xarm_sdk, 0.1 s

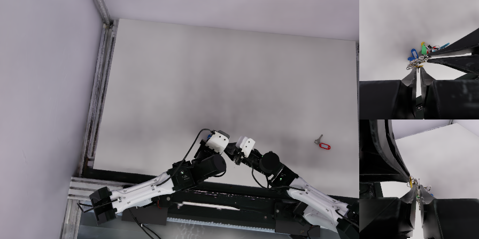R 210 40 203, 41 90 -13, 91 -41 -1, 1. L 198 80 208, 73 -32 -60, -41 -91 -2, 3. Camera 11 173 1369, 23 3 -97, 11 -99 0
right.set_servo_cartesian([209.7, 39.8, 203.2, -176.7, -82.3, 62.3])
right.set_gripper_position(13)
left.set_servo_cartesian([197.9, 80.1, 208.4, -178.3, -53.4, -25.9])
left.set_gripper_position(34)

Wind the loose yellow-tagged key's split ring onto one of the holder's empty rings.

right.set_servo_cartesian([209.7, 39.8, 203.4, -176.7, -82.3, 62.2])
right.set_gripper_position(0)
left.set_servo_cartesian([202.3, 73.7, 208.2, -178.8, -53.6, -26.3])
left.set_gripper_position(0)
